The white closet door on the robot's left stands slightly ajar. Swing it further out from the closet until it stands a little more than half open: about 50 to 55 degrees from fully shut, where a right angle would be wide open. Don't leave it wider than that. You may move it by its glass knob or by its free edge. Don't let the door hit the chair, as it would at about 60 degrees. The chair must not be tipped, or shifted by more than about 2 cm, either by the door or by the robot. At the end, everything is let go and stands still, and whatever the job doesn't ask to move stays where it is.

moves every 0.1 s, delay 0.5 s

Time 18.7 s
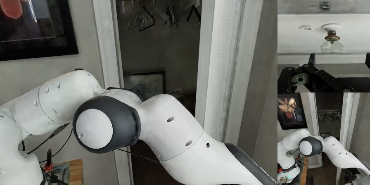C523 R567630374503501600501400501084e484550340

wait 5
R500502501
hold
hold
hold
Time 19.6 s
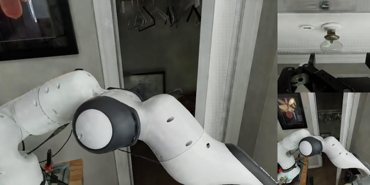C523 R567629374503501600500400501084e484550340

hold
hold
hold
hold
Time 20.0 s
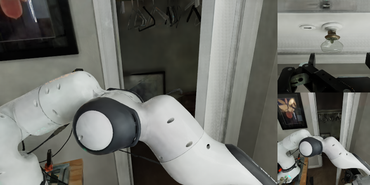C523 R567630374502501600500400501084e484551340

hold
hold
hold
hold
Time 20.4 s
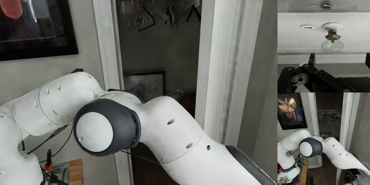C523 R567630374503501600501400501084e484551340

hold
hold
hold
hold
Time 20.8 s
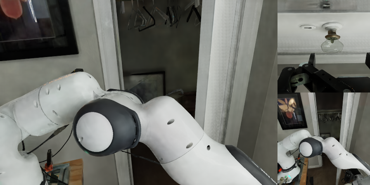C523 R567630374502500600501400500084e484551340

hold
hold
hold
hold
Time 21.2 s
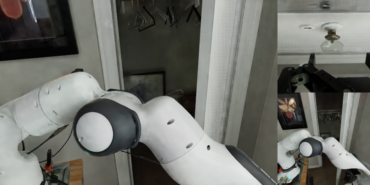C523 R567630374502500600501400500084e484551340

done
